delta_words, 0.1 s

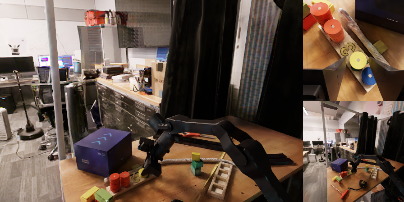R -38 464 658, -58 82 3, 5 0 100, 46. Camera 506, -1 27 96, 100 2 0

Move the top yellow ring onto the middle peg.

R down 1 close 19
